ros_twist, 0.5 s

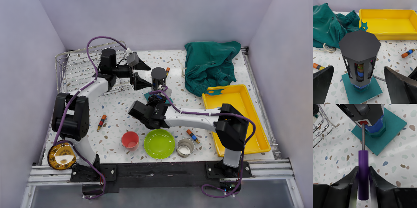R 277 34 131, 84 -9 -54, -31 -89 -33, 17. L 387 43 217, 7 -99 -11, -100 -7 1, 86. Camera -178 23 961, 49 -1 -87, -3 -100 0

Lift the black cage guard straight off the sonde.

right_twist: {linear: {x: 0.018, y: -0.012, z: 0.003}, angular: {x: -0.01, y: -0.03, z: -0.03}}
right_gripper: {position: 0.000}
left_twist: {linear: {x: 0.000, y: 0.000, z: 0.000}, angular: {x: 0.00, y: 0.00, z: 0.00}}
left_gripper: {position: 0.086}
